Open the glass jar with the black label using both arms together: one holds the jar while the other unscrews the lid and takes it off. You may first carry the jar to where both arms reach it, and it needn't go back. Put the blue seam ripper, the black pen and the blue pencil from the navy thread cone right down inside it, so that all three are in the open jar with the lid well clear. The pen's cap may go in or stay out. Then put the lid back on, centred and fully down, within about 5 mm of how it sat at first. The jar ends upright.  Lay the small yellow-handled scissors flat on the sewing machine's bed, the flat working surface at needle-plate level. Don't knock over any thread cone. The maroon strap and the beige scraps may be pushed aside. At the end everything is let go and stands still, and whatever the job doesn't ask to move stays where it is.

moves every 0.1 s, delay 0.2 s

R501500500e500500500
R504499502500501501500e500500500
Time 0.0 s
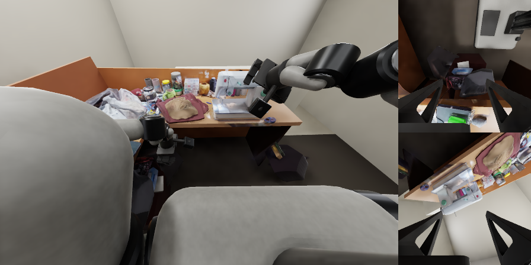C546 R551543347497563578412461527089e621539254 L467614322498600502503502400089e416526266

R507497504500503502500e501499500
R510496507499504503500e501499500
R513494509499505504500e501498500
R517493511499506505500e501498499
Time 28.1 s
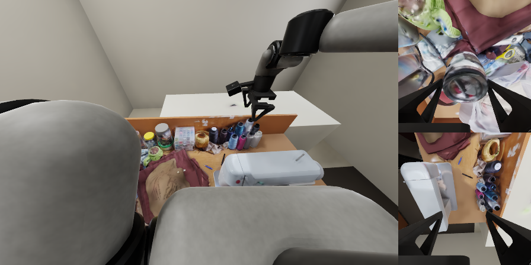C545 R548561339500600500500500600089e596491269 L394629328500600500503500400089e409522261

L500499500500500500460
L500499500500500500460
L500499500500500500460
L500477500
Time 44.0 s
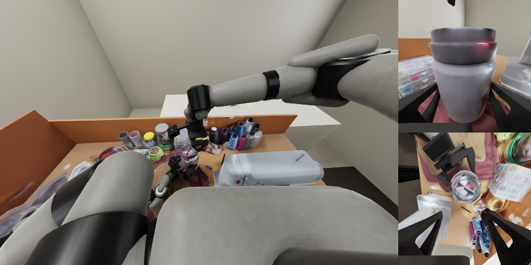C545 R494596330500600500473500596089e566514304 L487628329571501571571500429086e415573248

R499506502
R499506502
R500505501
R501502500 Le500501495
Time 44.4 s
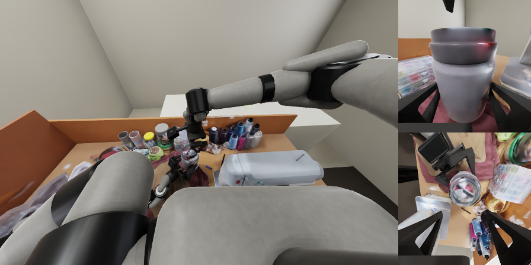C545 R493598330500600500473500596089e565516305 L487628329571501571571500429086e415573248

R501501501 Le500501495
L502500498
R502501501 L502502497
R502500501
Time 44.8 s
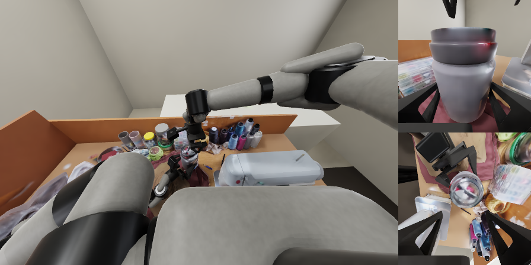C545 R493599330500600499473501596089e564517305 L487627330570500571571501430086e415573247

hold
hold
hold
L499498501
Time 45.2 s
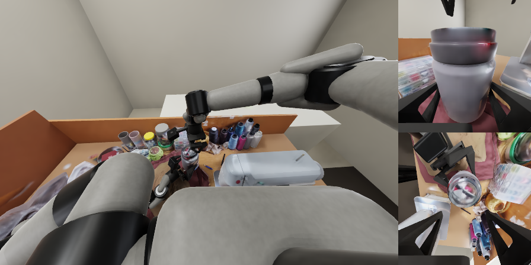C545 R493599331500600500473500596089e564517305 L487628329571501571571500429086e415573247

L499498501
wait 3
R498513500499500501500
R497524499498500502500
R497528497496500502500
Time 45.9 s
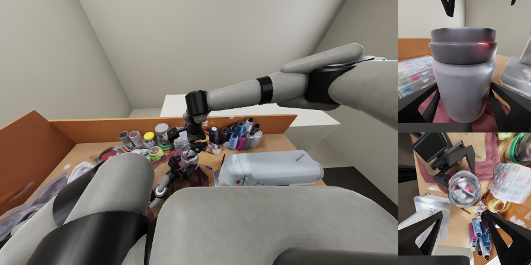C545 R493600331500600501473500596089e564518305 L487628329571501571571500429086e415573247

R496518497497499503500
R494511499
R494510498
R495507498
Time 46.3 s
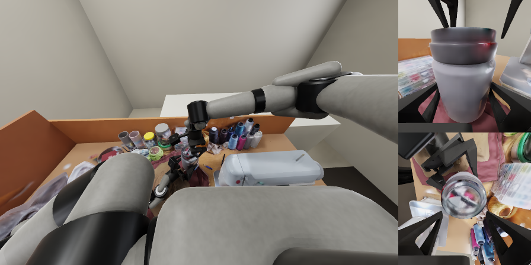C545 R493609331499600498474502597089e564524306 L487628329571501571571500429086e415573247

R492502497
R491500498
R490501497
R492500498
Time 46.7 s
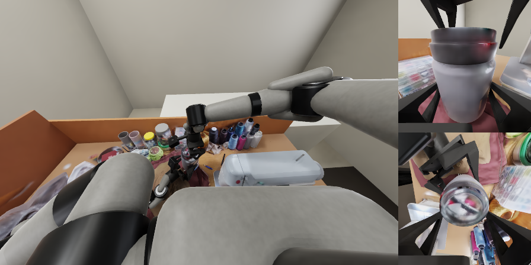C545 R491611330498600497473502596089e563526307 L487628329571501571571500429086e415573247

R493499499
R493498499
R492498498
R494498499
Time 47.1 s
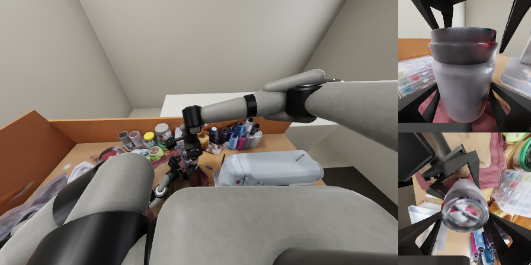C545 R488612329498600497473502596089e560527308 L487628329571501571571500429086e415573247

R497498500
R499498501
R499498501
R499498501
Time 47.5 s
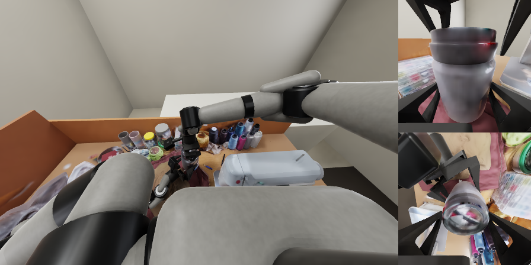C545 R487612328498600497472502596089e559528308 L487628329571501571571500429086e415573247

R499498501
R499497501
R499498501
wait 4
R500498500500500500460
R500498500500500500460
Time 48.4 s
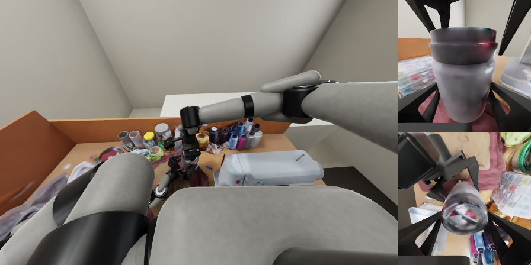C545 R487612329498600497473502596089e559528308 L487628329571501571571500429086e415573247

R500498500500500500460
R500499499500500500460
R500499499500500500460
R501499500500480500490
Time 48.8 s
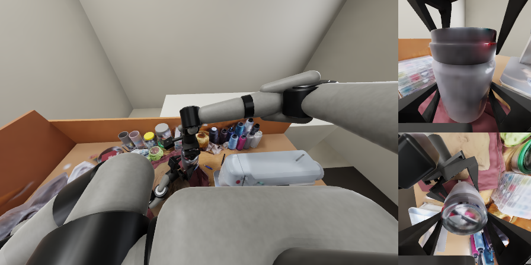C545 R487612329498600497473502596082e559527308 L487628329571501571571500429086e415573247

R501499500501460501490
R501497500502451501490 L502498500
R502497500502452501490 L501498500
R502498500502452501490
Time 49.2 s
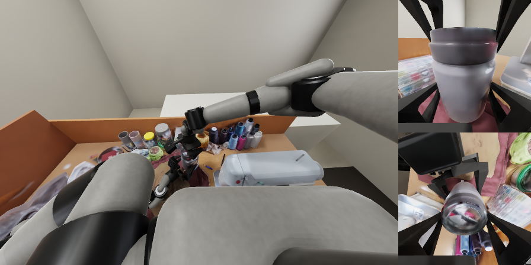C545 R486612329497600497441501581082e560521306 L487628329571501571571500429086e415573247

R502498500501453500490
R502499499501453500490
R502499498501452500490
R501495498501472500490
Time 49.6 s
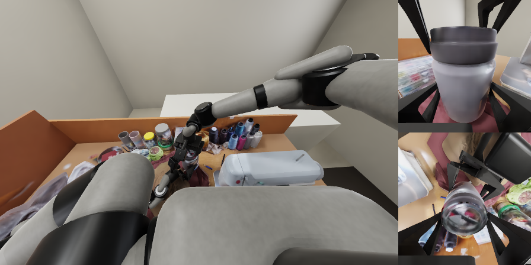C545 R486612329497600497403498524082e562517305 L487628329571501571571500429086e415573247

R501492499500493500490
R501488499
R501484499
R501481500
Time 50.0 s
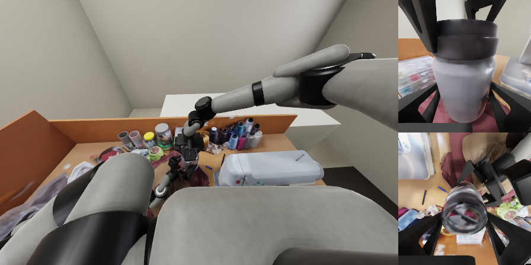C545 R486611329498600497400497491082e561516305 L487628329571501570570500429086e415573247

R502479500
R503487499
R503495499
R503499498
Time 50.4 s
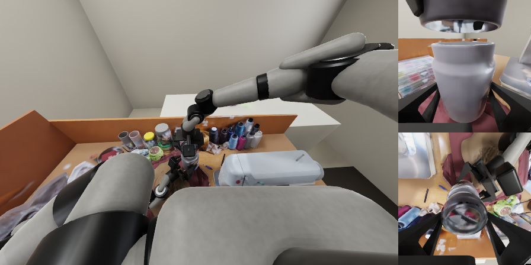C545 R486604329497600498400497492082e562513304 L487628329571501570570500429086e415573247

R503499498
R503499498
R503499498
R502499498
hold
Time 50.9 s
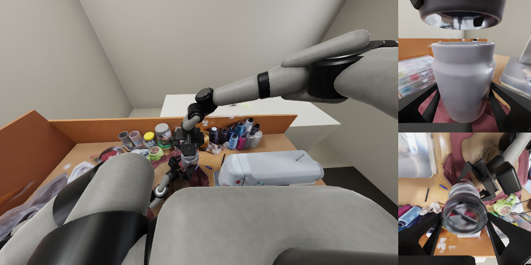C545 R486603330497600498400497491082e562512304 L487628329571501570570500429086e415573247

hold
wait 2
R512497509
R524495517
R530494525
